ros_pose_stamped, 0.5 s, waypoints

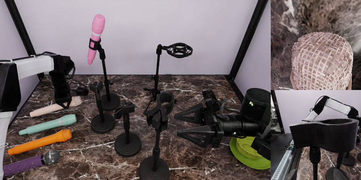R 145 -132 265, 4 100 -4, 100 -4 -1, 55. L 452 329 41, 5 7 -100, -93 -35 -7, 34. Camera -171 -21 648, 77 2 -64, 2 -100 -1
right_pose: {position: {x: 0.1453, y: -0.1320, z: 0.2646}, orientation: {x: -0.524, y: -0.497, z: -0.496, w: 0.482}}
right_gripper: {position: 0.0552}
left_pose: {position: {x: 0.4520, y: 0.3293, z: 0.0411}, orientation: {x: -0.822, y: 0.569, z: -0.003, w: 0.044}}
left_gripper: {position: 0.0342}

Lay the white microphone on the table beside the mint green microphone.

right_pose: {position: {x: 0.1452, y: -0.1320, z: 0.2647}, orientation: {x: -0.524, y: -0.497, z: -0.496, w: 0.482}}
right_gripper: {position: 0.0556}
left_pose: {position: {x: 0.4271, y: 0.3329, z: 0.0321}, orientation: {x: -0.817, y: 0.574, z: 0.054, w: 0.015}}
left_gripper: {position: 0.0556}
